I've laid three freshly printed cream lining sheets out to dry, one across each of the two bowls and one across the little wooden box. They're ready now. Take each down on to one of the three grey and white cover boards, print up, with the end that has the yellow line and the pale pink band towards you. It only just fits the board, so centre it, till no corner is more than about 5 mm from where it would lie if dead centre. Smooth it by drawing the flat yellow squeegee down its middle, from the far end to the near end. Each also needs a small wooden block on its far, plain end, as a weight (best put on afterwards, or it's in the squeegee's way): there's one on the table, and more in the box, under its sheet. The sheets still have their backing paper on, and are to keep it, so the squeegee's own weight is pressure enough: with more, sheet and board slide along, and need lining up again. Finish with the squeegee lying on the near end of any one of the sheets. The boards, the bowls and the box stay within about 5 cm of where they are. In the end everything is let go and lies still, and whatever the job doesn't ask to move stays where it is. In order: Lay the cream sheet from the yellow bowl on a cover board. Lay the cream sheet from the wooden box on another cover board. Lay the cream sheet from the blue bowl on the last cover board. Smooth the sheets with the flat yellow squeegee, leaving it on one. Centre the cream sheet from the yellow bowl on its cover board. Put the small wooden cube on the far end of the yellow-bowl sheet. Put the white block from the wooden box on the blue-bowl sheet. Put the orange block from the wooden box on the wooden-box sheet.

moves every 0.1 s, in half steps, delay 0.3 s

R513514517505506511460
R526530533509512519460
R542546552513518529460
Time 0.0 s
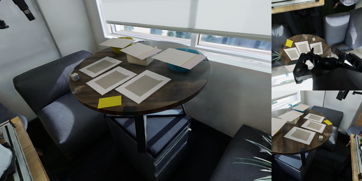C536 R391517413507598518440490580088e330458294

R553556563517522534466
R546548555513518529476
R547548558513518529484
R546546563515518530493
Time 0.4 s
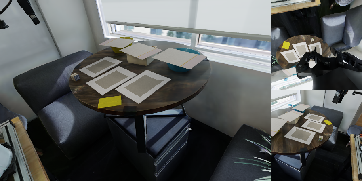C536 R394522417498597523447479582057e334456298

R539534555513516527500
R546536560515516528500
R551538566518516530500
R546530560516514526500
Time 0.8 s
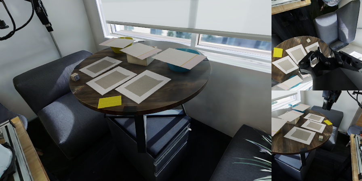C536 R399529423488595529458469585041e341453304

R551536563516514526500
R553538567517516527500
R546532563515514523500
R551536566519516521500
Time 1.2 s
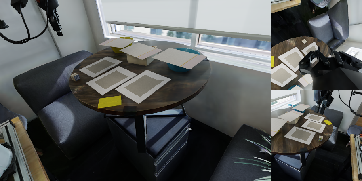C536 R405535430478590537472458586041e349451312

R555540571523520519500
R551536566521518515500
R554540566523522512500
R558542571525524510500
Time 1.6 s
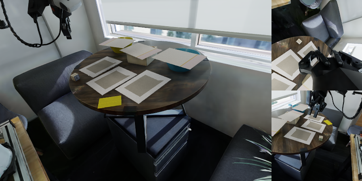C536 R411541438470584546486449585041e357451319

R551534563523522506500
R555538564525524503500
R559540569528528498500
R549530555522522496500
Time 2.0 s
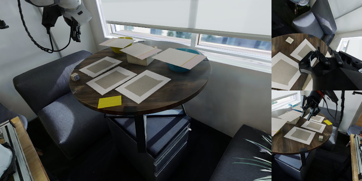C536 R418548446470576558500439579041e363452326

R551536556523526495500
R556536562526530491500
R563540570531534488500
R565548571531536488500
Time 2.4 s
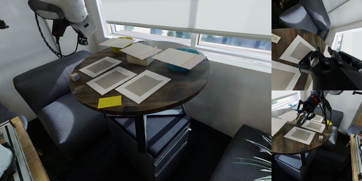C536 R425555454479567572512429569041e369454334

R568552573529538487500
R571554573529538487500
R555540557518526488500
R550540551515520489500
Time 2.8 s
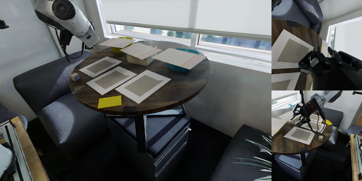C536 R431559462494555583520419555041e373456340

R545532547515516489500
R541528546517514487500
R536526543515510489500
R531518532511506491500
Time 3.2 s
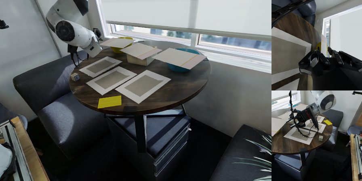C536 R438567469508545589524413542041e378461349

R528514530510504493500
R524510525510502493500
R520508524510502493500
R519510521509502491500
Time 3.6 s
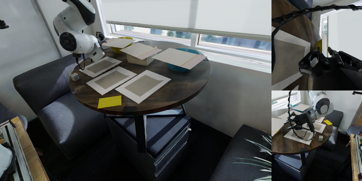C536 R441571474514539591523409536041e382465353

R519510521509502491500
R518510520509500491500
R516508519507500493500
R514504515505500493500
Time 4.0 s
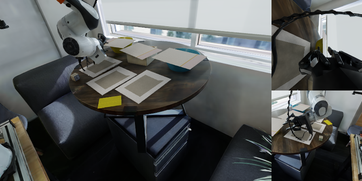C536 R443573476516535592521408532041e384467356

R512500514503502495500
R512496511
R510494510
R509494509
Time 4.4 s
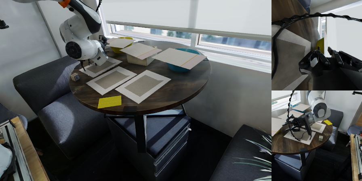C536 R444575477516534593520407530041e385468357

R510494507
R507496507
R505498506
R503500502
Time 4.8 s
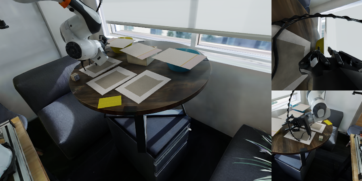C536 R444575478517533593519407530041e385469358

hold
hold
hold
hold
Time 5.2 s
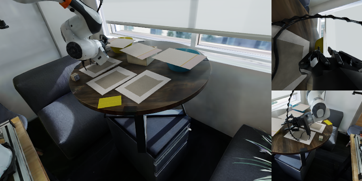C536 R445575478517532593519406529041e385469359

hold
R506500509
R512500518
R517502527
R521504532
R523508534
R523510534
R515510523
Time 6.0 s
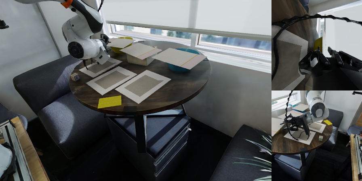C536 R447574481518531593518406528041e386470359

R510510514
R504498505
R502484501495500504500
R502466501495500504500
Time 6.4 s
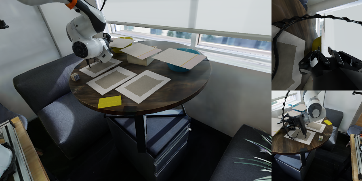C536 R450574485518529594517405526041e388473362

R503454500495500504500
R500444497494500505500
R498438496494500505500
R496450495495500507500
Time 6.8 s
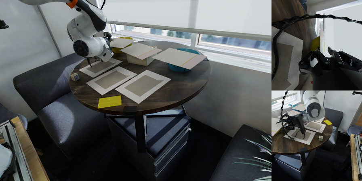C536 R450572486518529594516405526041e388473362

R493468493495500507500
R493484490494500505500
R493494490494500505500
R493496490494500505500
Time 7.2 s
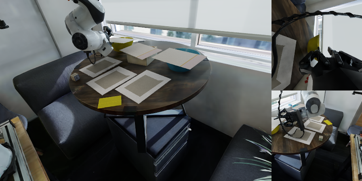C536 R451564488519529594516405526041e386471361

R493496490494500505500
R493494490495500504500
R493492493
R493496495
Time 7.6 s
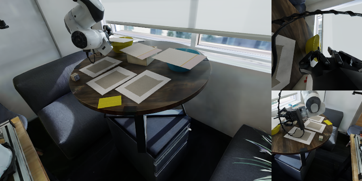C536 R451564487518530593517405527041e386470360

R495500497
R496504495
R496504495
R498504496
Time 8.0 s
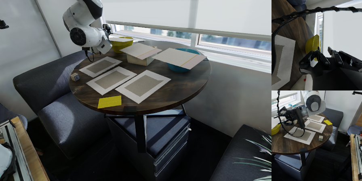C536 R451563487518532593518406528041e385470360

hold
hold
hold
hold
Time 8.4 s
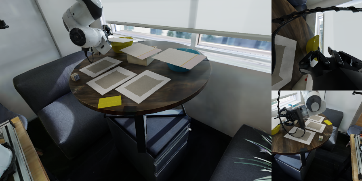C536 R450564486518532593519406529041e385469359

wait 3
R502498501503498500460
R502498501503498500460
R502498501502500501462
R500500500500500500471
R499500502500500500480
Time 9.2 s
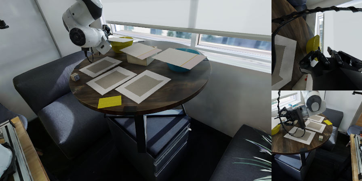C536 R450564486518532593519406529034e385469359

R499500502500500500489
hold
hold
hold
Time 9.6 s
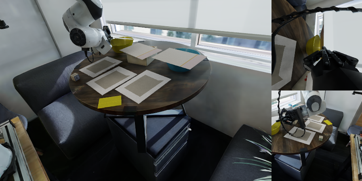C536 R450564486518532593519406528002e385469359

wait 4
R498472479500496500498
R495442455500492500498
R493438434499476502498
R489444419499464502498
R486466413498454503498
R485488415497452505498
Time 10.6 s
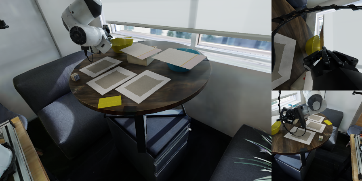C536 R450559483513532594516406530002e385467356

R484502420497450505498
R486504426497450505498
R487504432495450504498
R493504438495450504498
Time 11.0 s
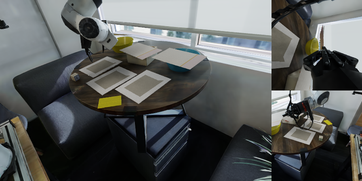C536 R448555471489533594507406534002e385463348

R498506444496450502498
R505508452496448502498
R512514459497448500498
R517518463496448499498
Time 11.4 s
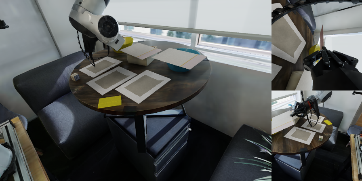C536 R444554459463534586499407536002e389464345

R517522466496448499498
R519524467497448498498
R521524468497446498498
R521526468498446496498
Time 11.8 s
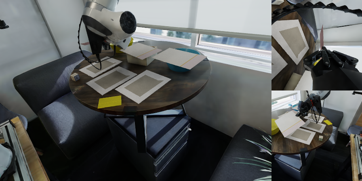C536 R441555450441535572489407536002e396468346

R522534469499444494498
R522542469501444496498
R526558481501454496498
R527568493503464495498
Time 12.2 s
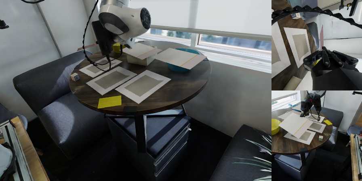C536 R440556442423537553480408534002e404475349

R528568503505474496498
R525558506505480496498
R525548510505486496498
R523538512505490496498
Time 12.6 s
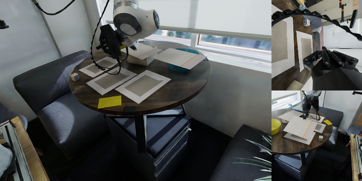C536 R440562438415538538473409531002e410483353

R523532512505494496498
R521528512505496496498
R519528511505496496498
R519530511505496496498
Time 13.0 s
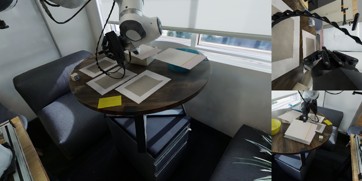C536 R441569438413538533472409530002e413490355

R518530513505496496498
R518526513505496496498
R516520512505496496498
R516516512505496496498
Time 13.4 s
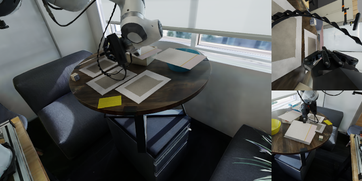C536 R442571438413537533472409530002e414491356

R516512509505498496498
R516510509505498496498
R514510508505498496498
R513510509505498496498
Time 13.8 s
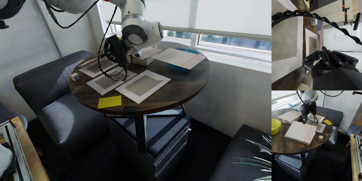C536 R442572439413537532472409529002e415493356

R508510506
R505506503
hold
hold
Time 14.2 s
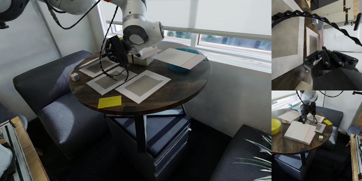C536 R443573439413538533470409528002e416494357

hold
hold
hold
hold
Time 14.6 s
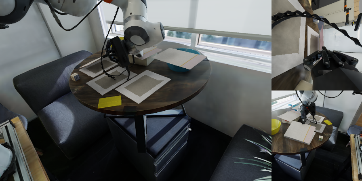C536 R444574440413538532470408527002e416496357

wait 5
R498504499
R500510500
R500510500
R502516501
R503522502
R503520502497502500498
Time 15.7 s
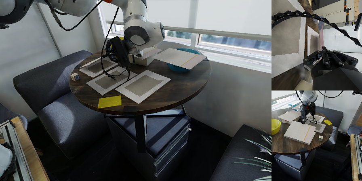C536 R444574440413538532470409527002e416496357

R502518504
R504514505
R504510505
R505510506
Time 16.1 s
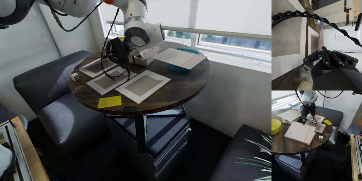C536 R444575439413538532470409527002e417496357

R505510506
R505510506
R505508506
R505506506
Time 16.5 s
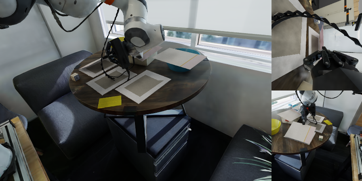C536 R444576439413538532470409527002e417496357

R505504506
R504500505
R502500504
hold
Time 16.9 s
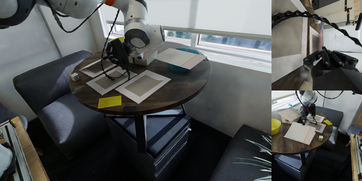C536 R444577439413538532470409528002e417497357

hold
hold
hold
R499500502500500500540
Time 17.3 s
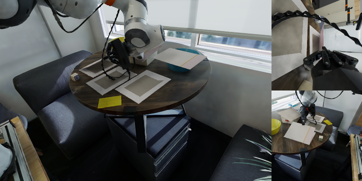C536 R445577440414538532470409528002e417497357

R499500502500500500540
R499500502500500500540
R500500500500500500540
R500500500500500500540
R500500500500500500540
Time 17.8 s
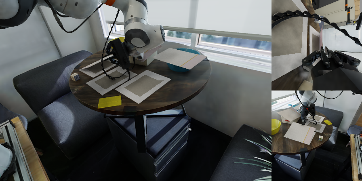C536 R444577440414538532470409528022e417497357

R500500500500500500540
R500500500500500500533
R500500500500500500524
R500500500500500500516
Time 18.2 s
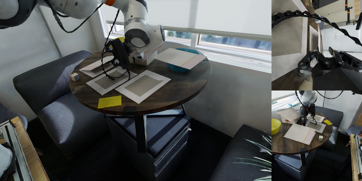C536 R444577440414538532470409528057e417497357

R500500500500500500507
hold
hold
hold
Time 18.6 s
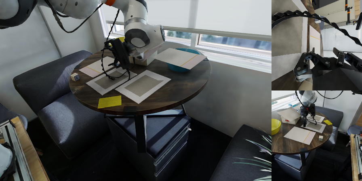C536 R444577440414538532470409528081e417497357

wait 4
R506486492
R513472482
R510442475
R503414468
R496404465
R490404466
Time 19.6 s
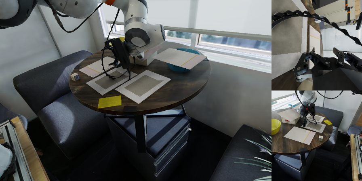C536 R445576440414539533470409528081e417497357

R487432471
R483458473
R481480474
R480490476
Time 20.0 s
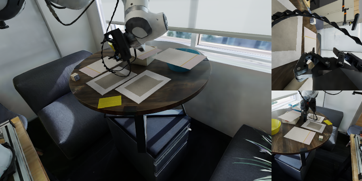C536 R448565438414539533469409528081e416493355

R480490476
R482488477
R485486480
R490488486
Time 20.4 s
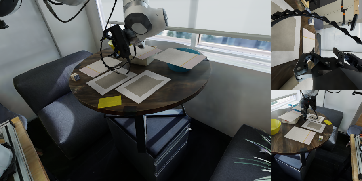C536 R447563438414540533469409528081e415491354

R494492491
R498496496
hold
R502504501
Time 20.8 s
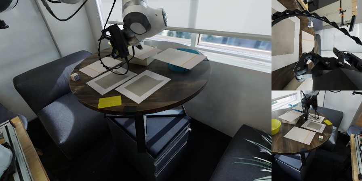C536 R446561435414538532470409529081e415489353

R502506501
R503506502
R503504502
R503504502
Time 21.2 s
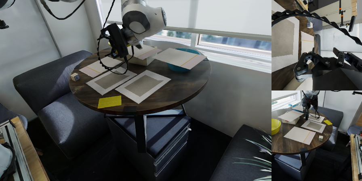C536 R445561435413538532470409529081e414488353

R503504502
R503504502
R503504502
R503504502
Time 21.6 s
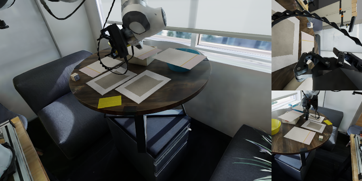C536 R445561435413538532470409528081e414488353

R503504502
R503504502
R503504502
R503504502
R503502502
R503502502
R505500503
R505500503
R508498503498496489461
R509496501494492478461
R512494501488488465464
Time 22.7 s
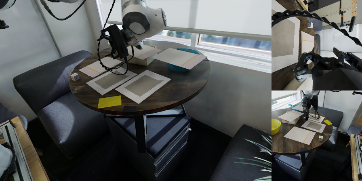C536 R445561435413538532470409528081e414488353

R510488503484484457473
R508482503483482451483
R509478501483482451491
R508478499484484450500
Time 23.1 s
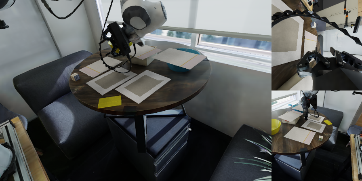C536 R448562435418551526457415530050e412487354

R511480495483484451500
R510480493483484451500
R507482490483486451500
R505484489483486451500
